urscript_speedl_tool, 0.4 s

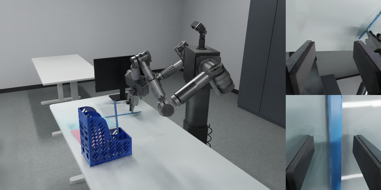R -96 885 2046, -13 99 -5, -37 0 93, 34. L -27 575 1558, 6 84 54, -72 -34 61, 34. Camera 913, 0 34 94, 100 0 0

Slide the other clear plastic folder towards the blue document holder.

speedl(in_tool([0.000, -0.001, 0.009, 0.00, 0.00, 0.00]), a=5) # right
rq_move(147) # right
speedl(in_tool([0.000, 0.000, 0.000, 0.00, 0.00, 0.00]), a=5) # left
rq_move(146) # left
